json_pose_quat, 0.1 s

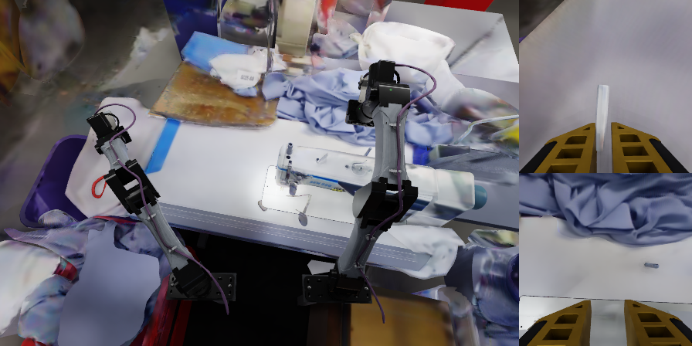R 472 -262 342, 43 -4 -90, -12 -99 -2, 22. L 553 611 102, 62 36 -70, 49 -87 -2, 7. Camera -84 41 1045, 46 0 -89, 2 -100 1
{"right": {"position": [0.472, -0.262, 0.342], "rotation": [0.005, 0.973, -0.059, 0.223], "gripper": 0.022}, "left": {"position": [0.553, 0.611, 0.102], "rotation": [0.107, -0.893, -0.229, -0.373], "gripper": 0.007}}

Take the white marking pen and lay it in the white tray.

{"right": {"position": [0.473, -0.266, 0.334], "rotation": [0.011, 0.974, -0.068, 0.215]}, "left": {"position": [0.551, 0.614, 0.068], "rotation": [0.101, -0.892, -0.240, -0.370], "gripper": 0.000}}
